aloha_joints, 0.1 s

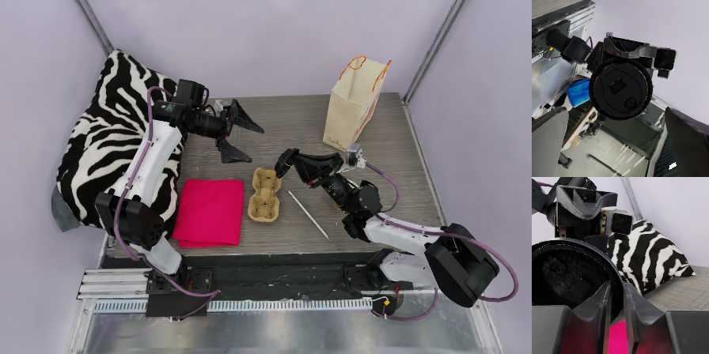R joints 39 66 20 75 -5 29, 256 -57 314, 62 62 47, 78 -49 -39, 10. L joints -16 95 100 -62 59 -57, 284 58 338, 2 -90 -43, 37 -39 84, 87. Camera -170 9 952, 50 2 -87, -1 -100 -3
[-0.273, 1.664, 1.743, -1.085, 1.038, -0.998, 1.00, 0.675, 1.157, 0.350, 1.303, -0.091, 0.506, 0.12]

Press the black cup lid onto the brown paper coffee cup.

[-0.273, 1.664, 1.743, -1.085, 1.038, -0.998, 1.00, 0.670, 1.157, 0.354, 1.301, -0.111, 0.510, 0.00]
